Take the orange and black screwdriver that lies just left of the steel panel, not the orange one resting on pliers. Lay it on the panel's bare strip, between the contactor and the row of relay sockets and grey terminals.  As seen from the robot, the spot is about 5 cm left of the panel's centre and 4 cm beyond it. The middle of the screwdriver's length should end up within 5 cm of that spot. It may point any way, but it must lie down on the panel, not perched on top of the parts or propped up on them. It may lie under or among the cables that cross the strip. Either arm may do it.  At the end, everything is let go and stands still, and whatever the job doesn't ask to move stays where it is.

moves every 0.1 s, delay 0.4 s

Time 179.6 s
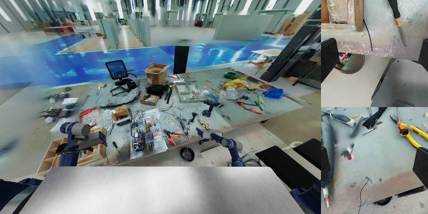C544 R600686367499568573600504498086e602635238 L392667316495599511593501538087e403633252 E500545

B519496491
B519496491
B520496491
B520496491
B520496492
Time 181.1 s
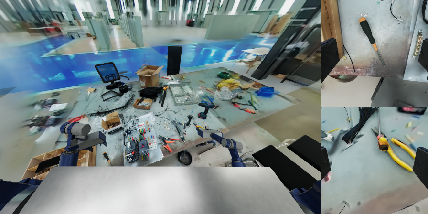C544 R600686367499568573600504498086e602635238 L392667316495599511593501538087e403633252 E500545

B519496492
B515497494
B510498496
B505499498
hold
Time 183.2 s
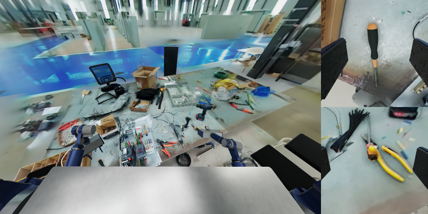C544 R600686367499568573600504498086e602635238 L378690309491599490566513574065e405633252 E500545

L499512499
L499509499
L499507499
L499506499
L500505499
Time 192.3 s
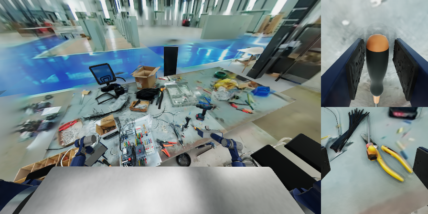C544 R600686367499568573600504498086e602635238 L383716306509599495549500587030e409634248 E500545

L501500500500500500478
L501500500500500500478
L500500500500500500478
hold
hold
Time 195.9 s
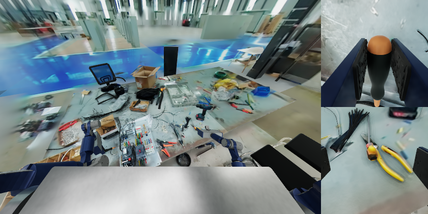C544 R600686367499568573600504498086e602635238 L381704320503599485449515584023e418625273 E500545

L508502504
L515504508
L523506514501500499490
L529507517
L524506513
L523505514501501499490
L527505517
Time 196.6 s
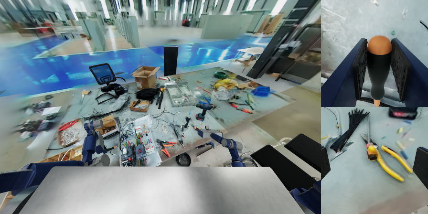C544 R600686367499568573600504498086e602635238 L386706323503599485448515584023e420624275 E500545

L523504514501500499490
L524504513501500498490
L525504514
L522503514
L513501508
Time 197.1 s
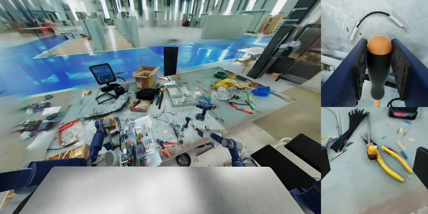C544 R600686367499568573600504498086e602635238 L400709331505599486449515585023e425621278 E500545

L510501506501500498490
L512503507
L511503507501500498490
L507501505
L504503503501500498490
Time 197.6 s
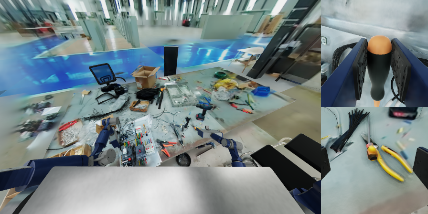C544 R600686367499568573600504498086e602635238 L408711336506599487449515585023e427619281 E500545

L504505502502500497490
L503505501502500497490
L502504502502500497490
L501503501
L500503500501500498490
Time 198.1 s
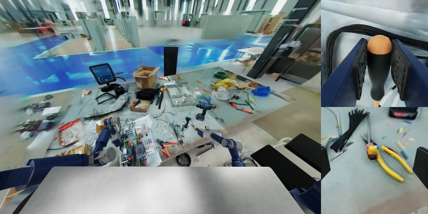C544 R600686367499568573600504498086e602635238 L413712339511599489449515585023e427618282 E500545

L501504500
L500505500501500498490
L500503500
hold
hold
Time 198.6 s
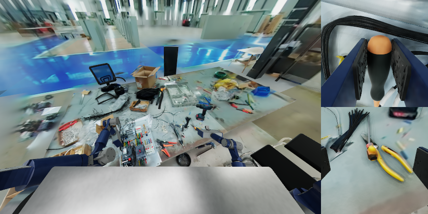C544 R600686367499568573600504498086e602635238 L413714339514599492450515585023e426619281 E500545

hold
L500500500500500500514
L500500500501500500510
L500500500500501500505
L500500500500500500500 B500500500
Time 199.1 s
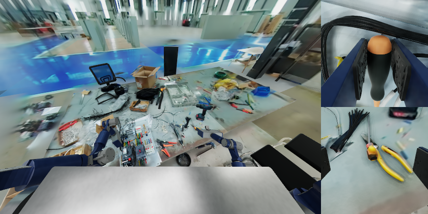C544 R600686367499568573600504498086e602635238 L414715340516598492450515585023e426619281 E500545

L500500500500500500500
L500501503
L500500501
L500498500
L500498499
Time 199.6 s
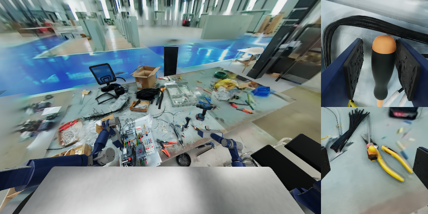C544 R600686367499568573600504498086e602635238 L414714339517598491449517584032e426619281 E500545

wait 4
L498495501
L497490502
L496480503
L495471504
L494461505
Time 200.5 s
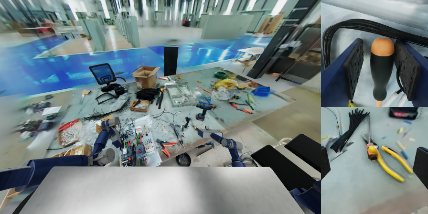C544 R600686367499568573600504498086e602635238 L413714338516598491449516585032e426619281 E500545

L493454505
L492451505500500500523
L492451504500500500523
L494459504500500500522
L495467503500500500515
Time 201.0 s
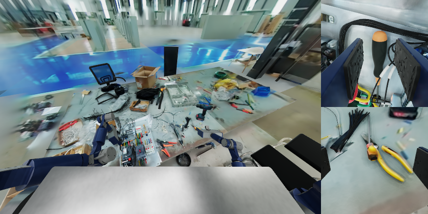C544 R600686367499568573600504498086e602635238 L410697340516598491450516585032e428617283 E500545

L498483502500500500505
L499495501
hold
hold
hold
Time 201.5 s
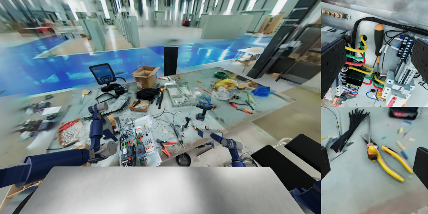C544 R600686367499568573600504498086e602635238 L407678342516598492449516585070e429613287 E500545

hold
hold
hold
hold
hold
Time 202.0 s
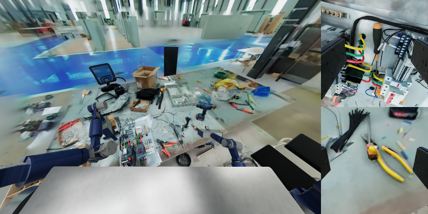C544 R600686367499568573600504498086e602635238 L407677342516598492449516585070e429613288 E500545

hold
hold
hold
hold
hold
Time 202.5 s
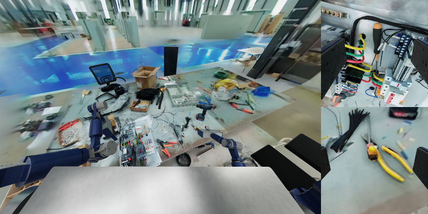C544 R600686367499568573600504498086e602635238 L407677342516598492449516585070e429613288 E500545

done
